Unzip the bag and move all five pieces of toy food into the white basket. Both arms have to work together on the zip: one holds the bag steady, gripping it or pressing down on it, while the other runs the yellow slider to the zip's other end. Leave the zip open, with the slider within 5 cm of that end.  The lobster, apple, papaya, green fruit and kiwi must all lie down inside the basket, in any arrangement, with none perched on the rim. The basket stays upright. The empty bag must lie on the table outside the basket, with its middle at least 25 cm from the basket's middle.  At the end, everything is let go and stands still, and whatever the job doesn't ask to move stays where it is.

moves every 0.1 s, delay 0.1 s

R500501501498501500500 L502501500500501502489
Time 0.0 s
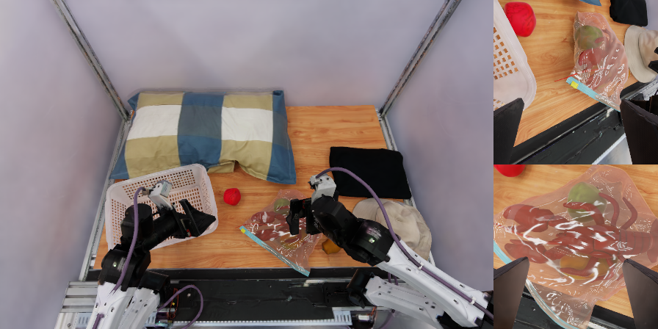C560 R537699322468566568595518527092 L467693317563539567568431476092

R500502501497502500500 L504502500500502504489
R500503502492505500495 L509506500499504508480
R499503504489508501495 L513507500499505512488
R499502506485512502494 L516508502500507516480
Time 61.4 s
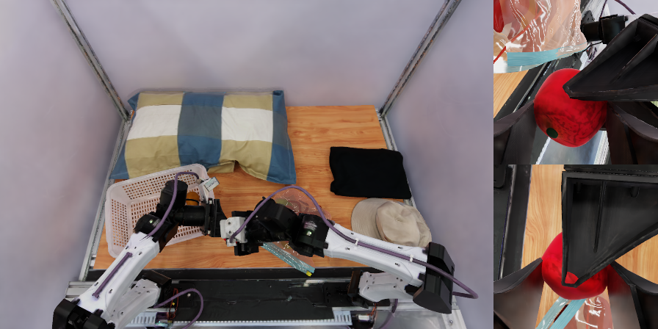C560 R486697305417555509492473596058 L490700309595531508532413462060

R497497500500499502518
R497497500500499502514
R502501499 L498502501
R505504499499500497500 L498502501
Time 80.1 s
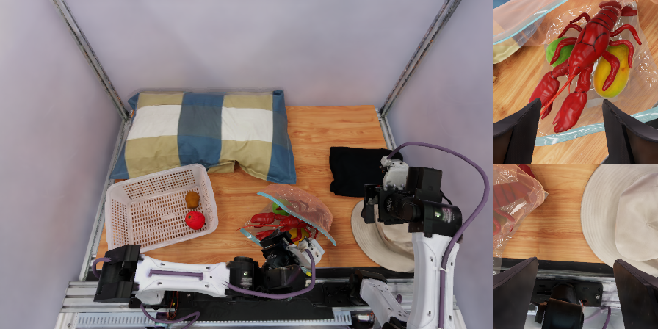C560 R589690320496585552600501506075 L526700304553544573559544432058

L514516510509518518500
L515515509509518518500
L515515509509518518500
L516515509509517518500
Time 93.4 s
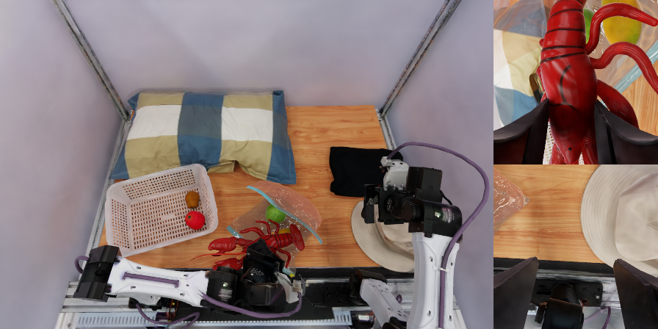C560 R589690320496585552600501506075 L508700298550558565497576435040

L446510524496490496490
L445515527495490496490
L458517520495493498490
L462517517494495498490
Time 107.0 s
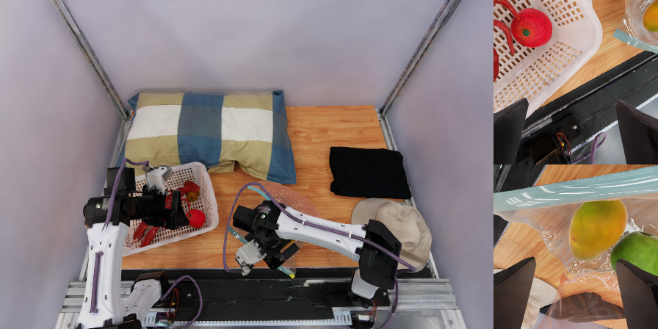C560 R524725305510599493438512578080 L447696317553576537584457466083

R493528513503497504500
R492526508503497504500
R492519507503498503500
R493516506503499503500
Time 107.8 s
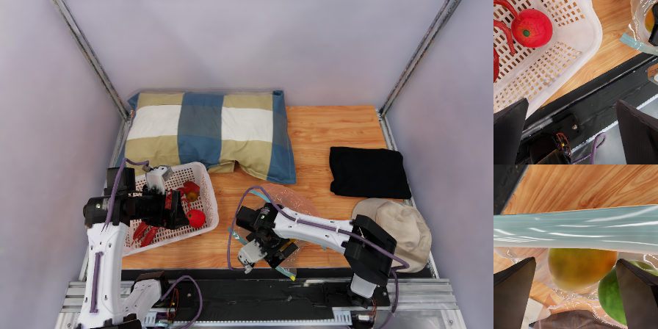C560 R524737308509599493437511577080 L447696317553576537584457466083

R497512503
R497511503
R497511503
R498508503
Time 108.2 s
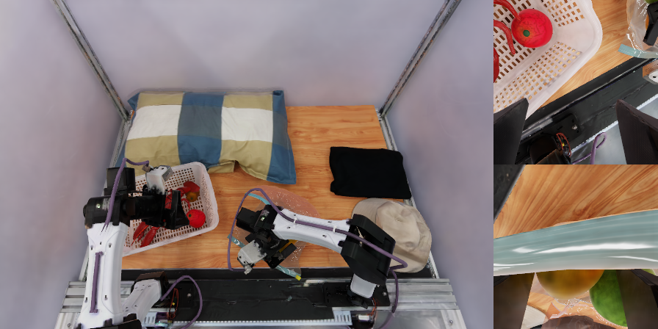C560 R523740308508600494437510577080 L447696317553576537584457466083

R498506503
R498504503502500501495
R498503502502500501495
R498503502502500500492
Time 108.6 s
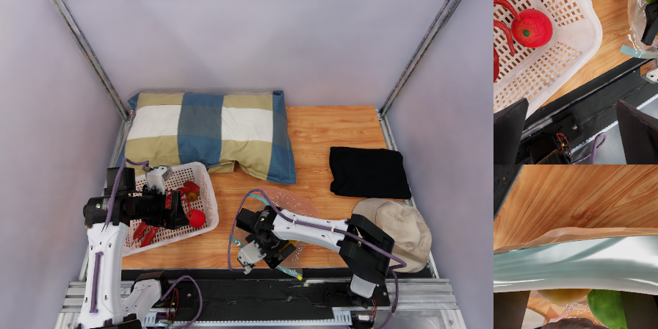C560 R523741309508600494437509577077 L447696317553576537584457466083

R497502503502500501492
R497502503502500501492
R498501502501500501492
R499501501501500500492
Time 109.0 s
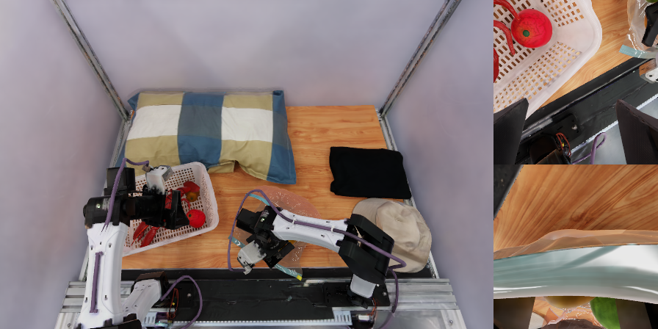C560 R523741309507600494436509577067 L448696317553576537584457466083

R500500501501500500492
R500500500500500500492
R500500500500500500492
R500500499500500499492
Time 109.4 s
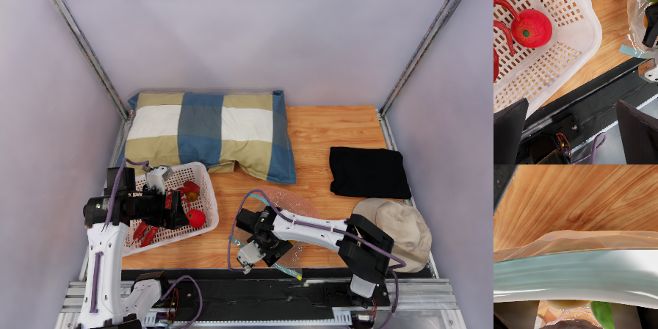C560 R523742309506600495436508577059 L448696317554576537584457466083

R500500499500500499492
R500500500500500500492
R501499500500500500495
R501499500500500500506
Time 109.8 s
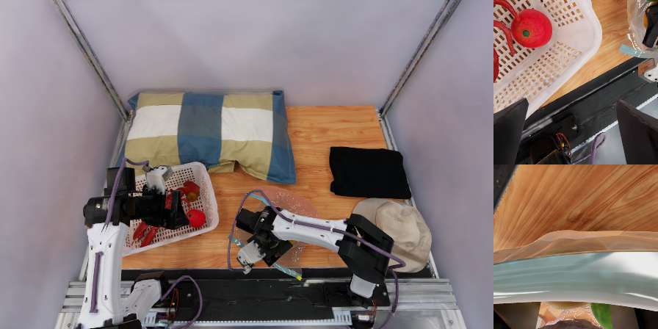C560 R523742309507600495436508577057 L448696317554576537584457466083

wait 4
R500497500
R500495500499500499500
R500490500499500498500
R499484499499499497500
R497475498499499497500
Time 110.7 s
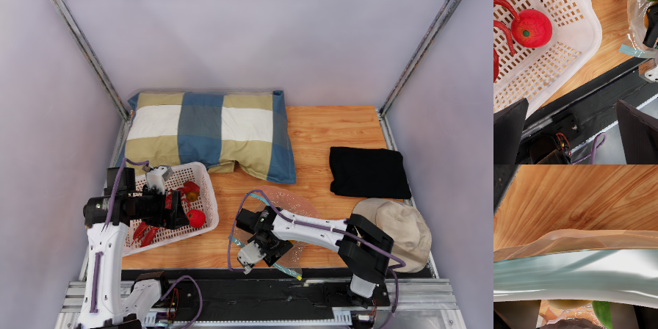C560 R523741309508600495437509577057 L448696317554576537584457466083

R496469497499499496500
R497463493499499496500
R497459489499499496500
R499456484500501497500
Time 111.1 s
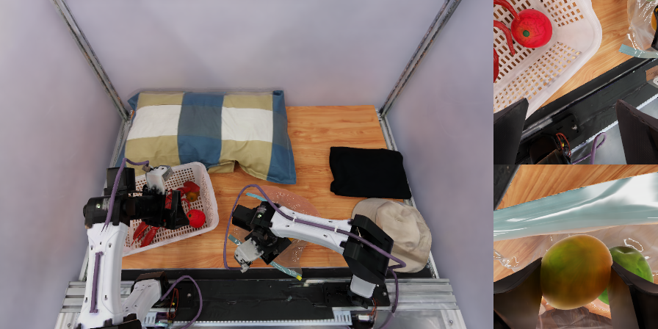C560 R521733309509599495435509576057 L448696317554576537584457466083

R499453480500503498500 L500499500
R501462483501503499500
R501458482502505502500 L503497499502499498508
R500455480503506505500 L505495497504498497508
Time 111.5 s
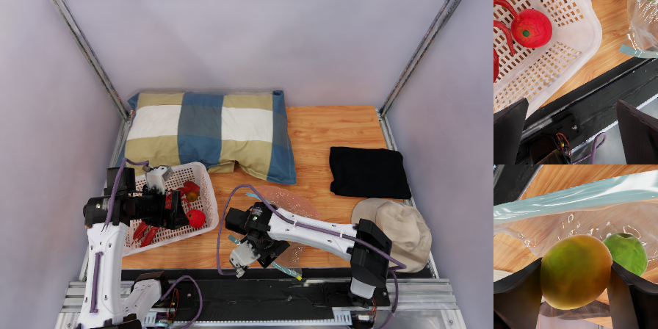C560 R519724304511599495435511576057 L448696317554576537584457466084

R499459483503506506500 L506495497504498497506
R496457485506505510500 L511493494506495494500
R497459488508506513500 L516493492507493491500
R494459494510506517500 L522490489510490487500
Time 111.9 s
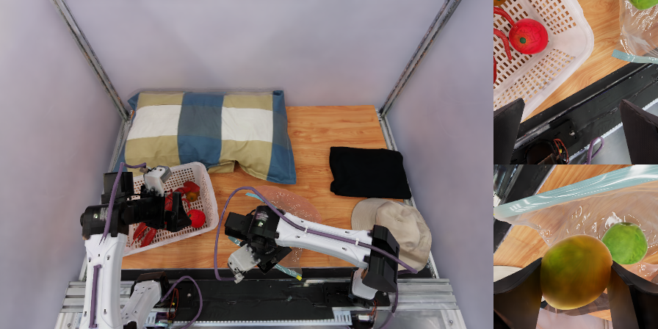C560 R518714300506600498437505578057 L450692316555571544583458464091

R491459499512505522500 L526485487513487485500
R487460506510507525500 L528482489515485483500
R482463510508508527500 L526481493515483483500
R479468511503511527500 L522481500514479483500
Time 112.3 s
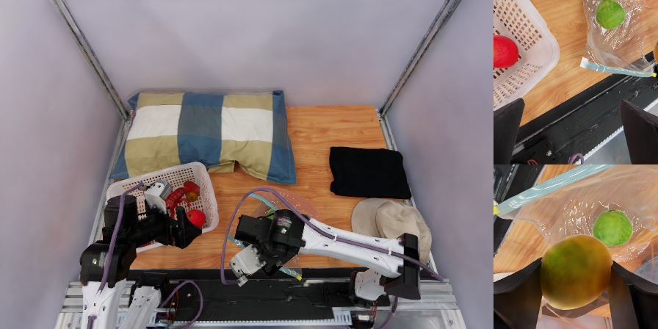C560 R517703299488599507441488580057 L459686308562553557578453459091

R476471512498513526500 L518481507513475483500
R475473513493515526500 L516478512515471482500
R472471512490516526500 L512474517517465480500
R469468510488517526500 L508473523518461480500
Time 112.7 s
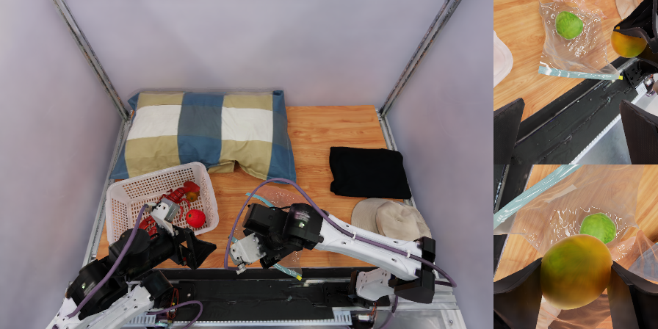C560 R513698302473596508454480586057 L470682299570537560570448451091

R468465508487517527500 L508472520519461479500
R468468507485518525500 L507473517519464480500
R469472507483519522500 L503476516517466481500
R469474507482519521500 L498482518513469486500
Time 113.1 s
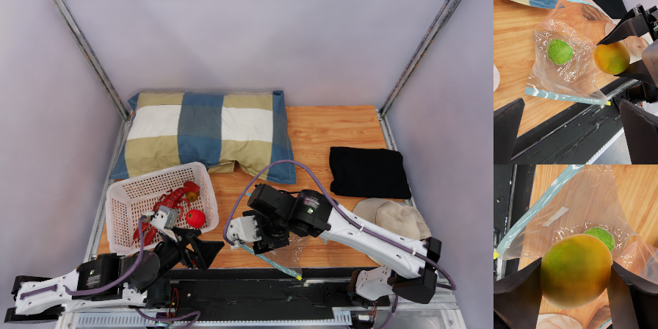C560 R508692305457590503474484595057 L476677299566522571569445453091

R468475508482520520500 L491488520509472490500
R469477508482520518500 L485493524505475494500
R469475508482520518500 L486499520504480497500
R469475509482521518500 L491503514503486500500
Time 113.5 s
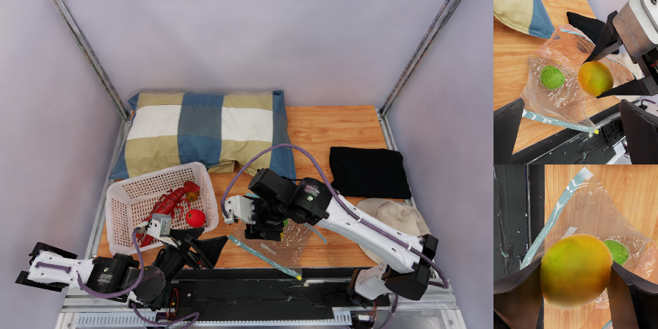C560 R503689307448585498495499600057 L477672301557510582569440459091

R471476509482521517500 L493506511503489502500
R471475509482522517500 L494508510503490503500
R471474510483522516500 L495508508502492503500
R471474511483522516500 L496505506502494502500
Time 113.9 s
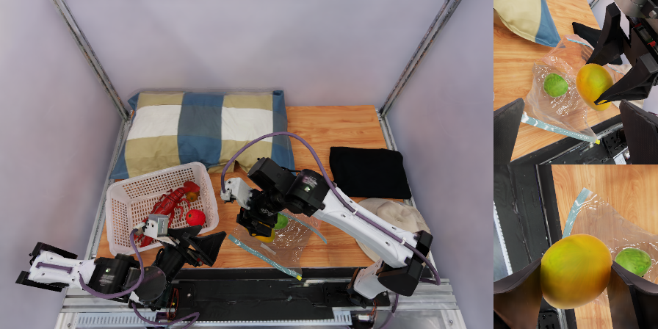C560 R499686309441581496516516597057 L475672303552508585571440463091

R471474512483522516500 L497502504501496501500
R471475512484523515500 L498500503
R472475512484523515500
R472474512485523514500
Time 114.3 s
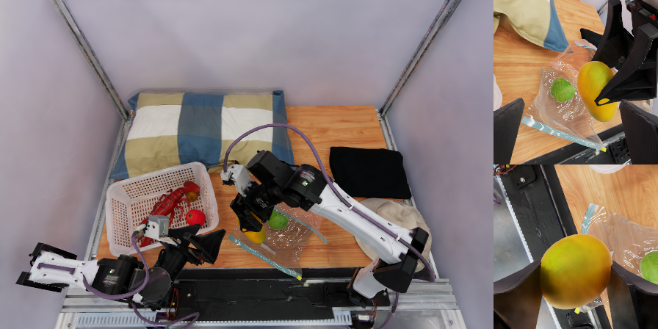C560 R494685311436577497536533587057 L474673304547508588573441466091

R473473514485524514500
R473474515485525513500 L501501498
R474475515486525513500 L501501498
R474475516486526512500
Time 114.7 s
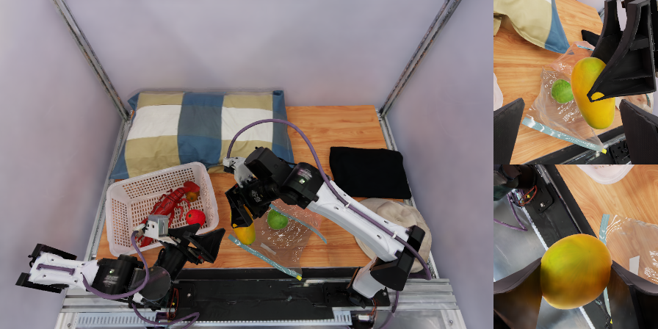C560 R489683313433574500552548571057 L474673304547508588573441466091

R475476518487526511500
R479478516492520510500
R480478516493518510500
R481478514494517510500
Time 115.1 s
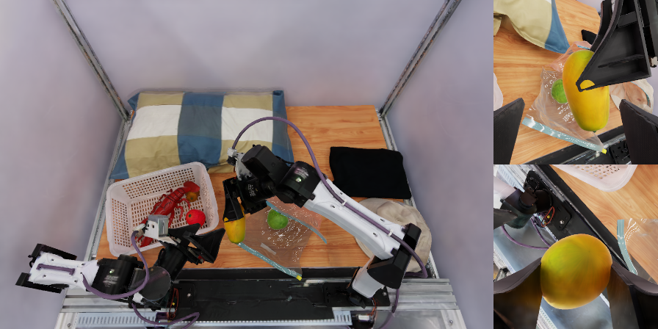C560 R486681315431573505565558550057 L474673304547508588573441466091

R481478514494517509500
R481478514494517509500
R480478514494516509500
R483479513496513509500
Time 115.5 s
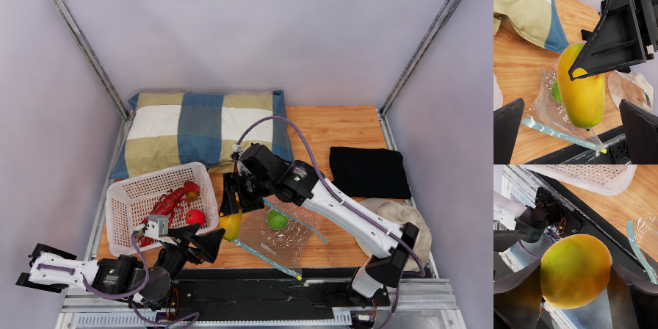C560 R484680317432573509571562534057 L474673304547508588573441466091

R484480512498511509500
R485480511499509509500
R486480510501507508500
R487481509502504508500
